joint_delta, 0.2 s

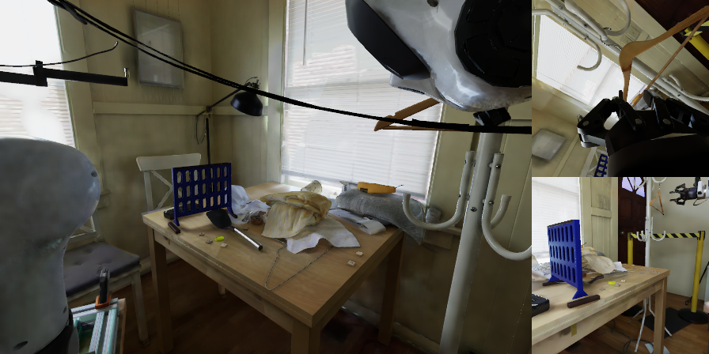R joints 56 -18 -75 -125 97 131 108, 649 -106 495, 83 55 0, 30 -46 -84, 50. Camera 168 -375 443, 41 88 -23, 91 -42 1

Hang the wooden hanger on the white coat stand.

R482483524482497514499499
